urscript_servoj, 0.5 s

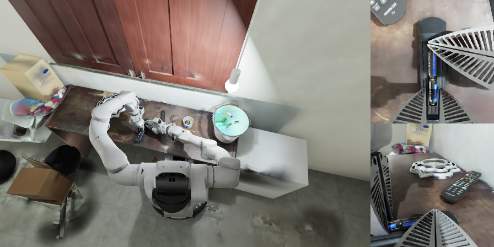R joints -44 -1 -87 -38 48 14 11, 558 275 38, 44 81 -38, 88 -48 0, 0. L joints 1 42 114 -66 -114 67 16, 479 307 39, -9 3 -100, -30 -95 0, 20. Camera -200 -41 1403, 49 0 -87, 2 -100 1
servoj([-0.7694, -0.0198, -1.5164, -0.6718, 0.8324, 0.2378, 0.1864]) # right
rq_move(255) # right
servoj([0.0120, 0.7268, 1.9811, -1.1592, -1.9964, 1.1674, 0.2719]) # left
rq_move(212) # left

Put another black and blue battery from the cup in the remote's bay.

servoj([-0.0304, 0.8766, 2.0070, -1.3810, -2.0181, 1.0010, 0.3478]) # left
rq_move(255) # left
